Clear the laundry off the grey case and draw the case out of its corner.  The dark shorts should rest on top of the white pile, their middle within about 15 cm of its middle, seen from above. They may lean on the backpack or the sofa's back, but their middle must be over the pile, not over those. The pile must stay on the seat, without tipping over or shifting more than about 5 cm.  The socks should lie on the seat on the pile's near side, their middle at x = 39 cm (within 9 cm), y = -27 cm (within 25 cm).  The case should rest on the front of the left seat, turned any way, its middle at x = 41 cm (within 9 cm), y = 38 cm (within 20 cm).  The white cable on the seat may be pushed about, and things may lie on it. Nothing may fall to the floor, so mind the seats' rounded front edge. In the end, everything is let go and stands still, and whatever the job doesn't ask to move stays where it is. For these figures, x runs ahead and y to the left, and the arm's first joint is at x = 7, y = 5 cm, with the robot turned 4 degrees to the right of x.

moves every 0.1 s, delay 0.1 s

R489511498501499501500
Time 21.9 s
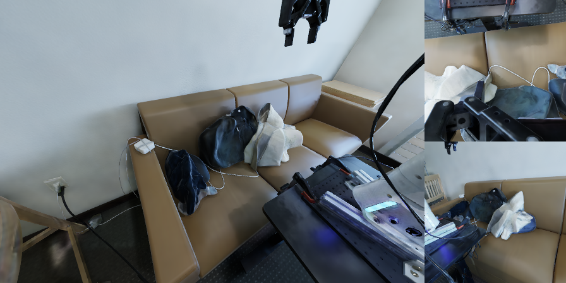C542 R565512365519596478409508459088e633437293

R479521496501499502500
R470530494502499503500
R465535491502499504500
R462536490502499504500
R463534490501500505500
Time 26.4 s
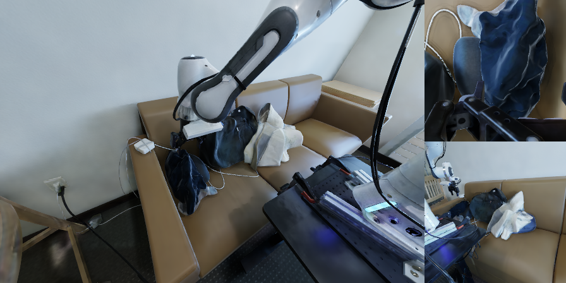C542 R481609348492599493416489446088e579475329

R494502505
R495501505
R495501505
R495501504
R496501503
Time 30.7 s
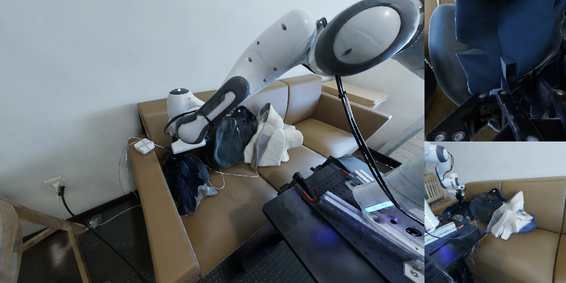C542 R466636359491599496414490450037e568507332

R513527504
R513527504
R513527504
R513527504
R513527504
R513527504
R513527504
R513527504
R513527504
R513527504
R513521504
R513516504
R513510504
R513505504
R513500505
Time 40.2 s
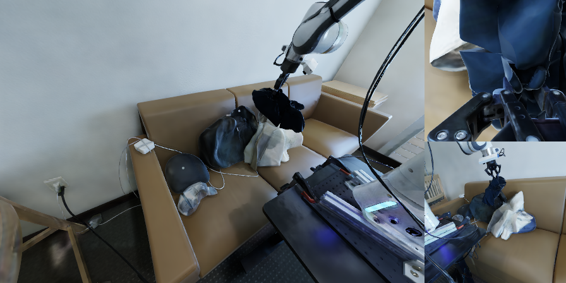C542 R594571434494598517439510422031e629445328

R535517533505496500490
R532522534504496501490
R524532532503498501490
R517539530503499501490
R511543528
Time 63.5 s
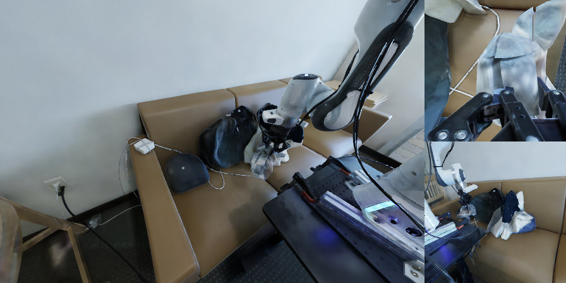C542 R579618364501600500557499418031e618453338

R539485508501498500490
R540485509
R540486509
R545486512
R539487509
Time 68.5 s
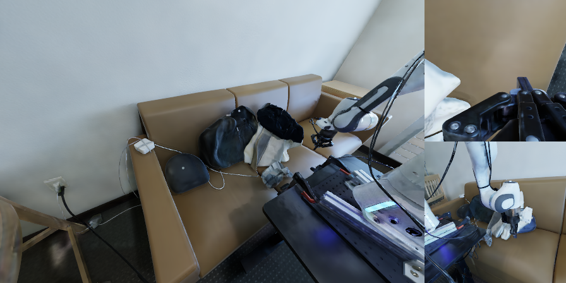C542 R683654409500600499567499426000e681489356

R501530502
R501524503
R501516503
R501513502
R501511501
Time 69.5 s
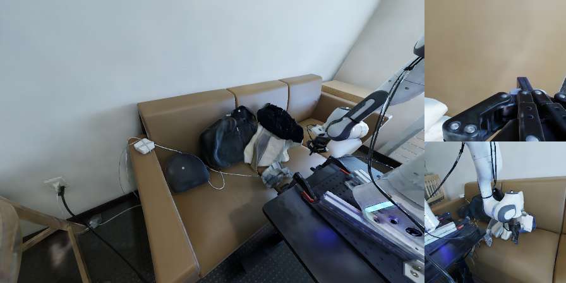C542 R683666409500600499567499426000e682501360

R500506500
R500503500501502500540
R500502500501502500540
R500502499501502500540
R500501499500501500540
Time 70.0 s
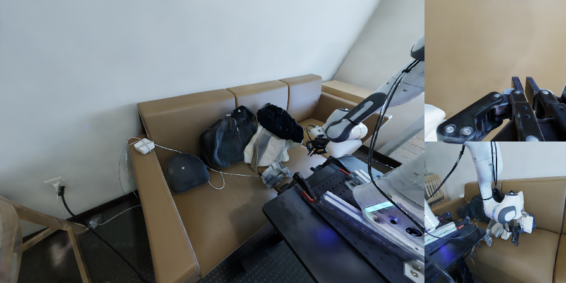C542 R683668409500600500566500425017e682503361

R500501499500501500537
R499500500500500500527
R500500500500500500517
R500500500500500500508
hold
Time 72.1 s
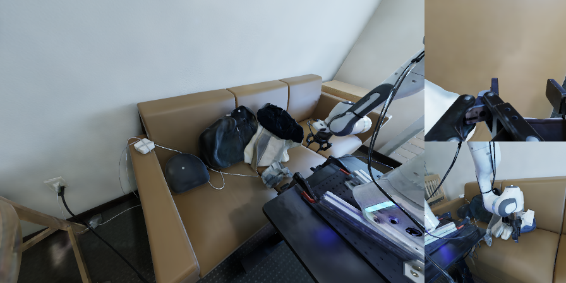C542 R683655413501600501565500424059e681493358

R489432478494502499500
R476438472493503499500
R464437469492503499500
R456446466492503498508
R453456464492503497508
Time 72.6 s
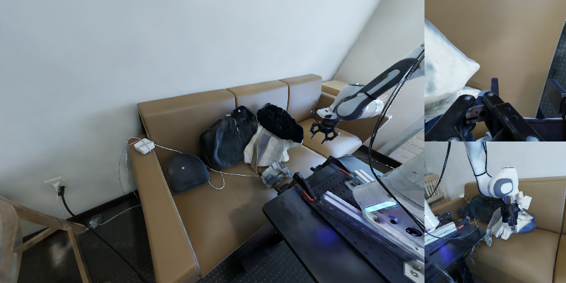C542 R677635411503600498563497423060e676475351

R455467463492504497506
R454477464492504496505
R455483465492503496505
R456486467492503496500
R456488468493503496500
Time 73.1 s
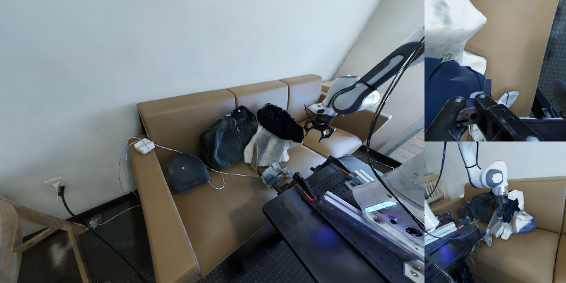C542 R660627403506600492560490421072e666465349

R456489470493503496500
R455489471494503496500
R452490473494502496509
R449491474494502497509
R447492476494502497507
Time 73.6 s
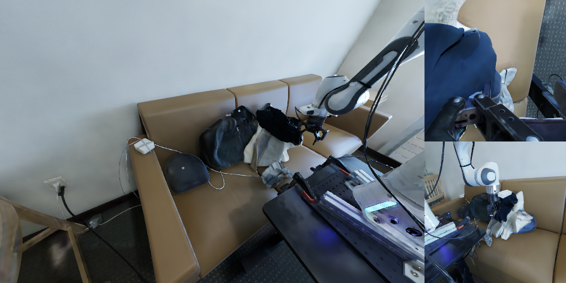C542 R646626394510598485557482420078e657462349

R443495479495502498505
R443499480494502497506
R446501481494502497506
R452508482494502497500
R457515482495502498500
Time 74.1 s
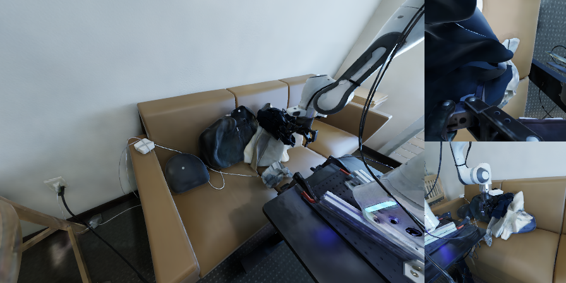C542 R626625387513597481554477419087e648461351

R462519484496502498500
R473516488496502498500
R482518492497501499500
R490519495
R494519497
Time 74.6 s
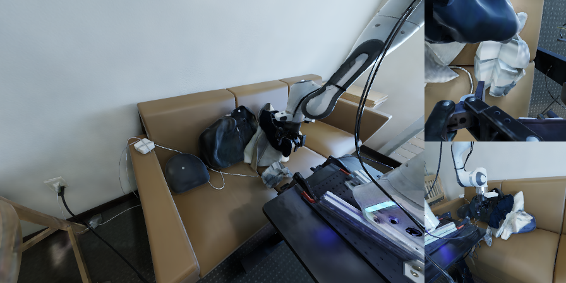C542 R613631382513597478553474419087e641465356

R494518498
R494516498
R494514499
R495512499
R496510499
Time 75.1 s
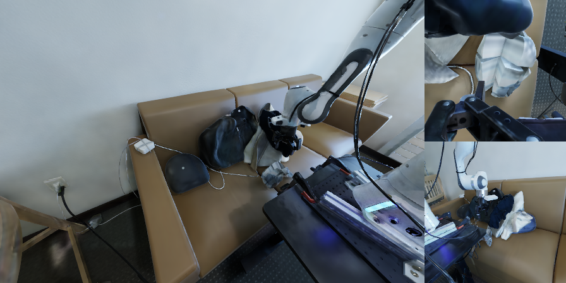C542 R611637381514596476552473419087e639470359

R496509499
R496509499
R498506499
R499504499
hold
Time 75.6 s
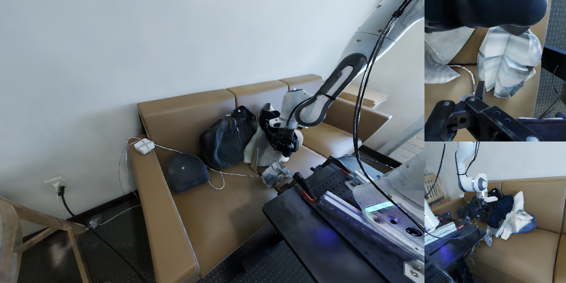C542 R610640381514596476552473419087e638473361

hold
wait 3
R498510490501500496500
R496521480503501492500
R493530473503501490500
R490536467504502488500
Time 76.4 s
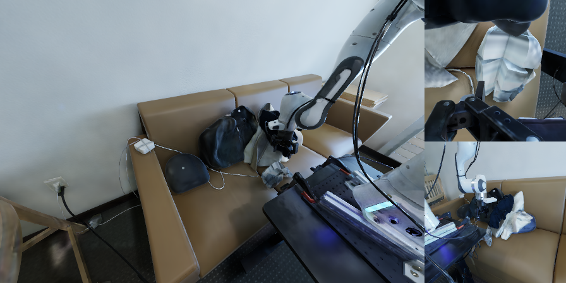C542 R610643379518596478551472419087e633475362

R490537466504502488500
R491537470504502488500
R495540476504502489500
R498542482504502491500
R501533490503502494500
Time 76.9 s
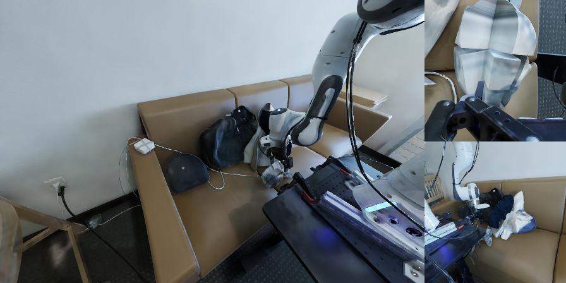C542 R606656366532593482545468417087e613485363

R503530495502501497500
R505528499
R506527502
R506526502
R504523501
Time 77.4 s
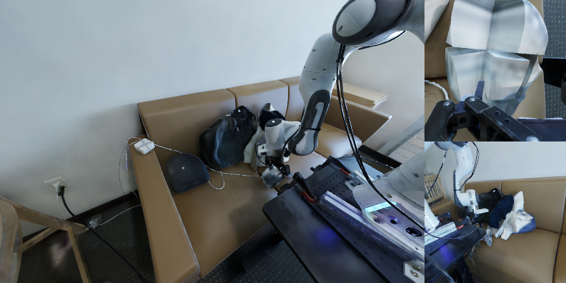C542 R608666364536592484544469416087e604495363

R502517500
R500514500
R500512500
R500512500
R501512500
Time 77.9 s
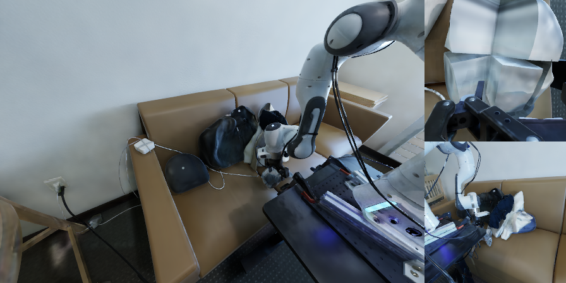C542 R609672364536592484543469416087e604500365

R501512499
R501511499
R501508499500501500460
R500506499500501500460
R499504499500501500460
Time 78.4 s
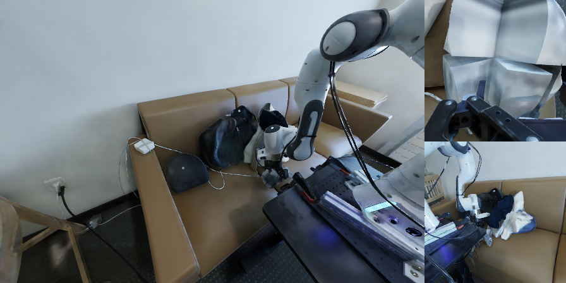C542 R610675364536592484543469416079e603503365

R499502499500501500460
R499502498499501500460
R500502496499501500460
R499502495499501500460
R499502495499501500460
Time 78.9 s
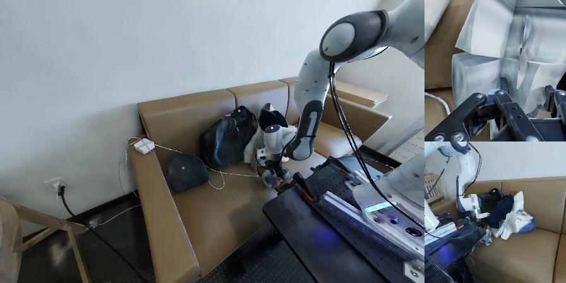C542 R610675365536592485543469415041e603504365

R499502495499501500460
R499502495499501500460
R499502495
R499502495
R499502495
R499502495
R499502495
R499502495
R499502495
R499502495
R499502495
R499502495
R499502495
R499502495
R496493494
R493484493
R488471493499501501490
R483460493499500502490
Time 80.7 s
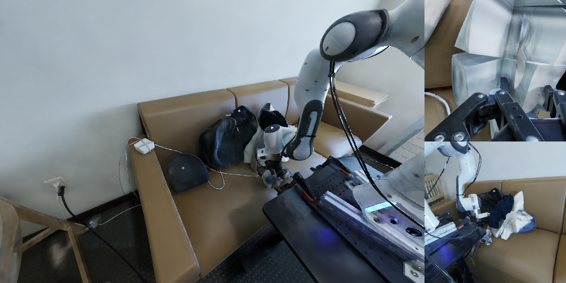C542 R609674365536592485543469415038e604502365

R476444493499500505463
R473432493499499506466
R473422494498499508466
R475417495498499508466
R488434495498499505490
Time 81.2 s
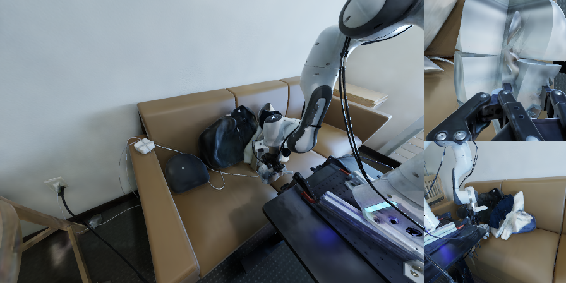C542 R597659365528595487547474415034e606489362

R500453494498499502490
R508472492
R509484491497500499490
R507489492497500499490
R505490494497500499490
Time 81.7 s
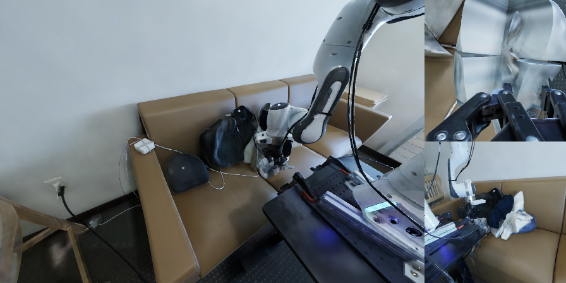C542 R594648365524596487548477416034e611477358

R504490497
R503492499
R502494500
R501497500
hold
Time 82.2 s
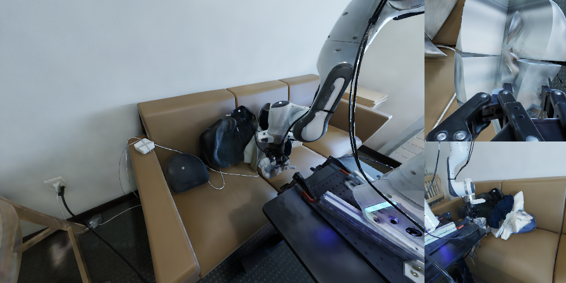C542 R596645364525596485548474416034e614475358

hold
R499502500
R499502501
R499502501
R499502501
R499502501
R499502501
R499502501
R499502501
R499502501
R499502501
R499502501
R500502500
R500502500
R500502499
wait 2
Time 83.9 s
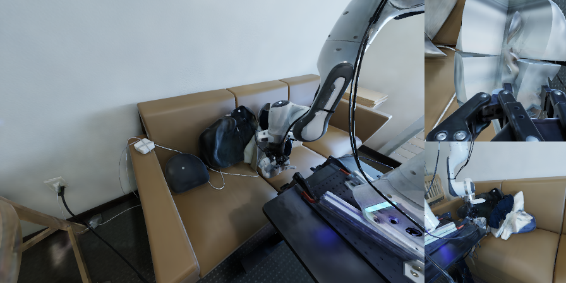C542 R596645364525596485548474416034e614474358

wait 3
R499478501501499501490
R498456502
R498434502502499503490
R501418502502498504490
R507409501503498504490
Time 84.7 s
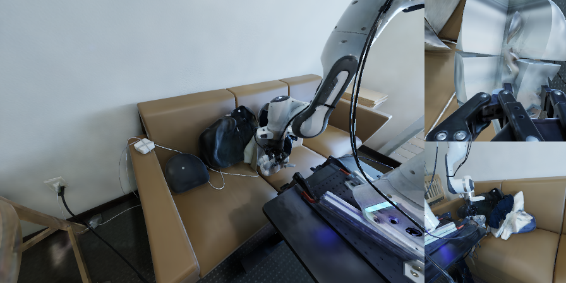C542 R592638365523596485549475416034e616469354

R513430498502498502490
R515431497502498501490
R520433499502498502490
R523428503503498503490
R539429513504496502490
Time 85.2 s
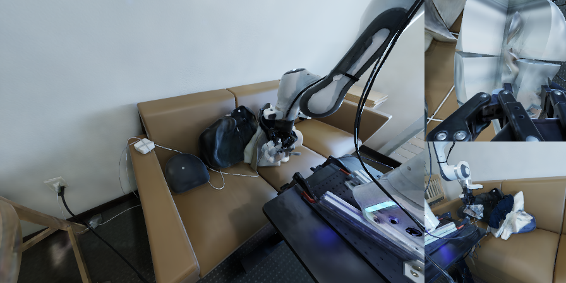C542 R591614366517597485551478417034e626451337

R554434520504495500490
R562450522504495499490
R562465521504495498490
R557478519503495498490
R554487518502496499490
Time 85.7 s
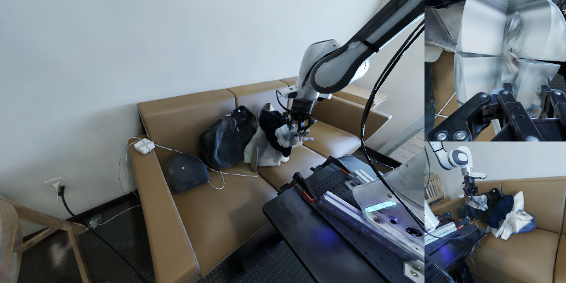C542 R605595374516598489556482419034e630440316

R553492520501497499490
R552495521500497499490
R553496523501496499490
R552496526501496499490
R551497527501496500490
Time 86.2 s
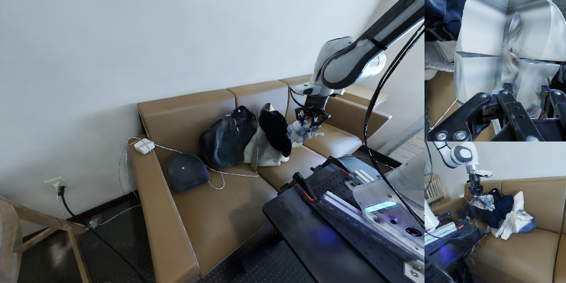C542 R622593381516598489558482421034e634439315

R550499527501496500490
R549500527500496500490
R548501527500496500490
R548502528500496500490
R549502528500496500490
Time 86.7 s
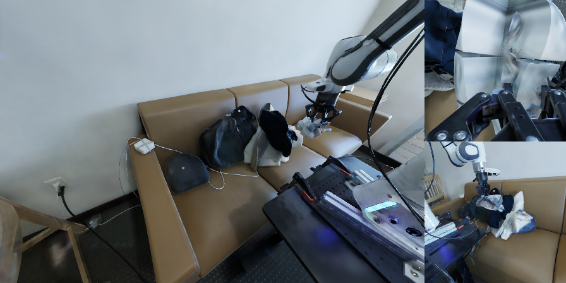C542 R639592389516598491561482423034e638440317

R550502527500496500490
R551502527500496500490
R551502527500496499490
R550502527499496499490
R550504526499496499490
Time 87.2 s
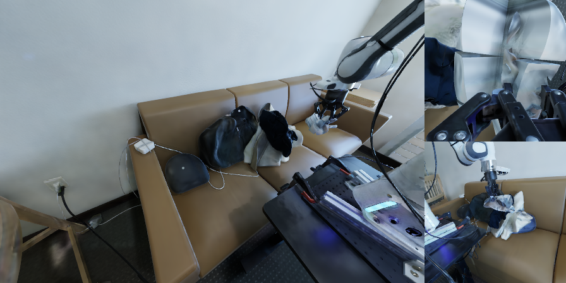C542 R655592398516598492564483425034e644442323

R551506526499495499490
R551508525499495500490
R551514524499495500490
R550520523499495500490
R548524522499495499490
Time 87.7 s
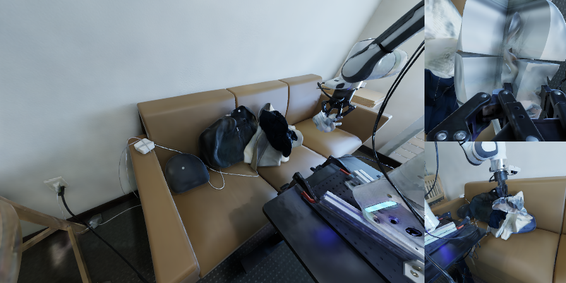C542 R670594406516598492568483429034e650446329

R542533519500496499490
R538539517
R533544516
R527548513
R523551511
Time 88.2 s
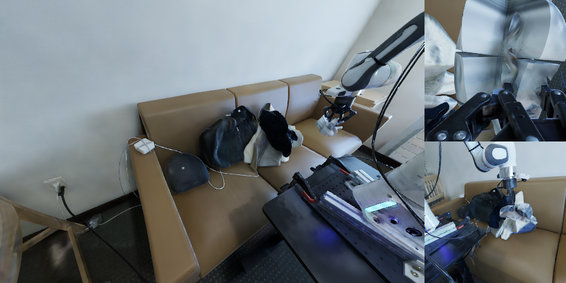C542 R683605411517598491570481431034e658454339

R519552508
R515553506
R511553505
R509553505
R507553504
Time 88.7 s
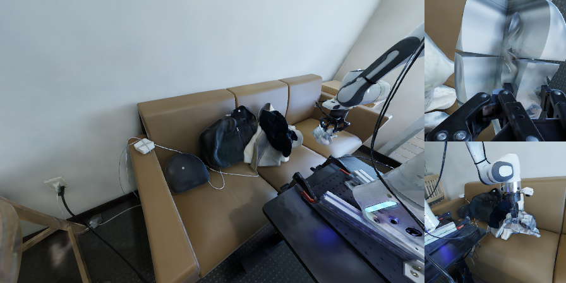C542 R687623411516598490571482432034e664465350

R507553504
R508552504
R508553503
R509553503
R508553503
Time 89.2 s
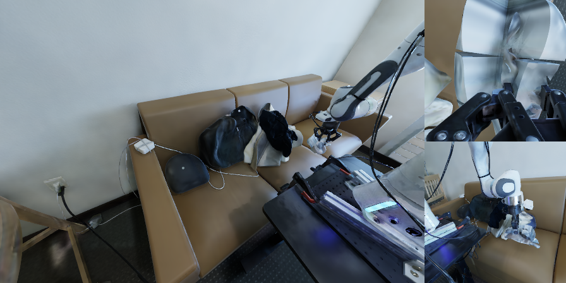C542 R688641409516598490571481432034e666479359

R508553503
R508551504
R507546504
R507534505
R506528506
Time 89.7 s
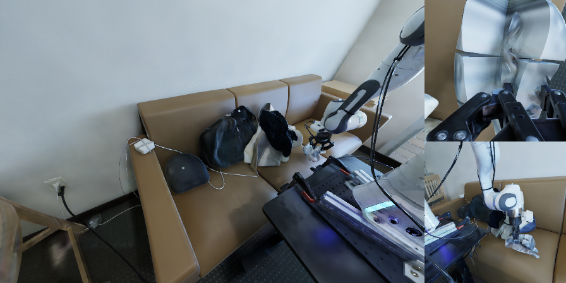C542 R689658408516598490571481432033e667493365

R506522506
R505519506
R505515505
R504513504
R504513503
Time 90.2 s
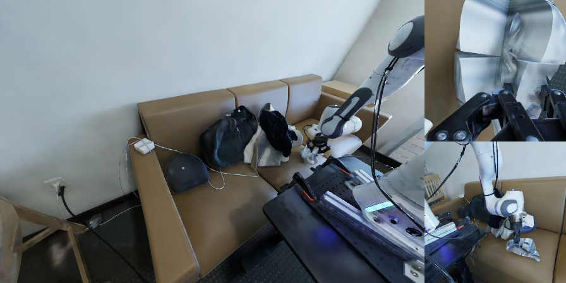C542 R689665409516598490571481432033e667500368

R505514502
R506516501
R507518500
R507519499
R508518498
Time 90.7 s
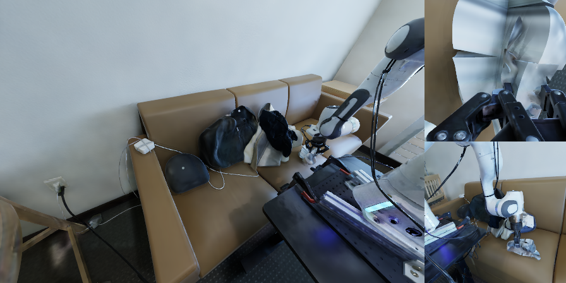C542 R688667410516598491571482432033e666501368

R508515498
R508514498
R508513497
R508513497
R508513497
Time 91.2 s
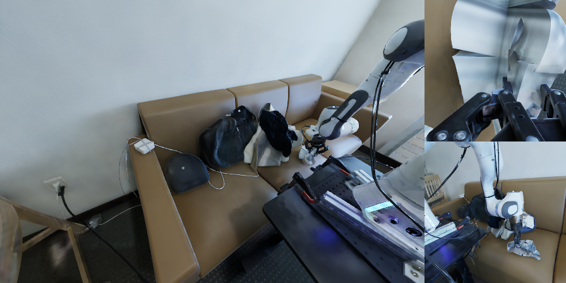C542 R688668410516598491571482432033e666503368

R508512497
R508512497
R508512498
R508512498501501499526
R508512498501501499526
R508512498501501499526
R507511498502501499518
R505507499502500500509
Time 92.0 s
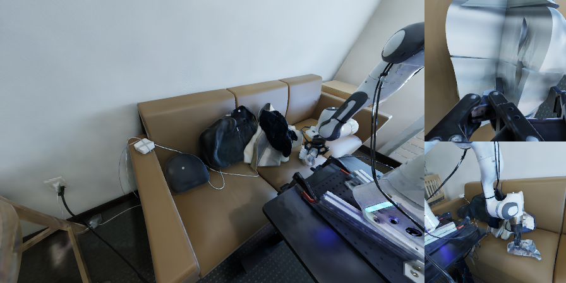C542 R689670410517598490571481432055e667504369

R502502501
R500498502
R500496502
R499496501
R499496500
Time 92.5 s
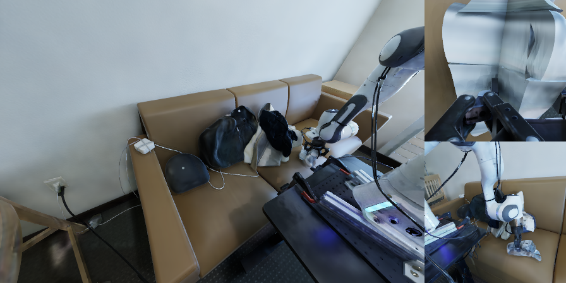C542 R690672410518598492571482432059e667506369

R499497499
R499497499
R498497499
R498497499
R497497499
R498497498
R498498497
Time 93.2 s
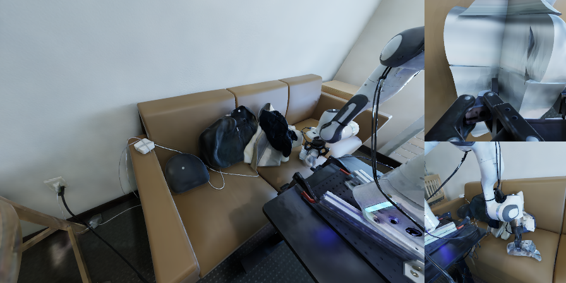C542 R690672410517598493571483431059e668506369

R499498497
R499499498
hold
hold
hold
